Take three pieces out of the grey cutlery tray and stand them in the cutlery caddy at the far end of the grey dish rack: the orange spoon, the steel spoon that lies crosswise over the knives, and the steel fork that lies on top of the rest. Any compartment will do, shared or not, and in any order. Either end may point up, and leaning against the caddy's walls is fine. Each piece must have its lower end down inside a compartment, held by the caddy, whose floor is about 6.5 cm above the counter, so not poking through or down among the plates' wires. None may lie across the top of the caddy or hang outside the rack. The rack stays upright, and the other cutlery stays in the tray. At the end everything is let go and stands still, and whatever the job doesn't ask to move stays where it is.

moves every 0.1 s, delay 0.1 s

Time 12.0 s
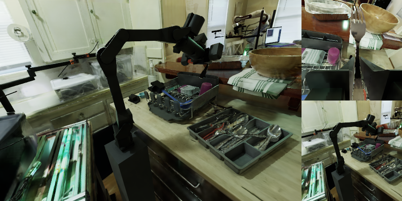C525 R573538413572554543562477425009

R528493558511499493500
R528493575514498492500
R524495587517497492500
R516498596519497493500
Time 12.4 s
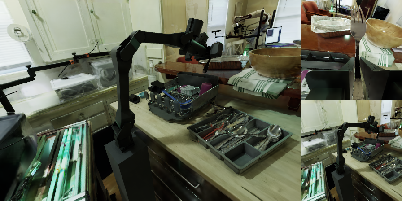C525 R584537442576537554562485423009

R505501599521496494500
R494505596521495495500
R486508587520495497500
R481509572518495499500
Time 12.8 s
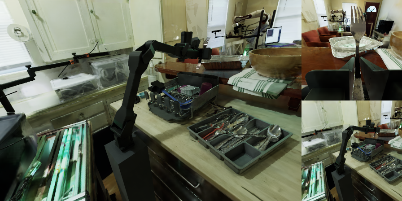C525 R583540481574515565566502425009

R481508553514496499500
R488506531509498500500
R495502512504500500500
R500500502
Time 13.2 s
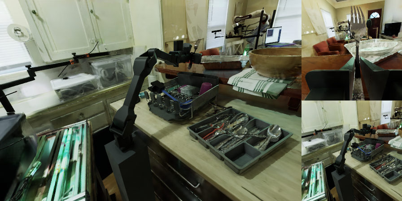C525 R578543496572506569569512428009

hold
hold
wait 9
R499507500
R499526499
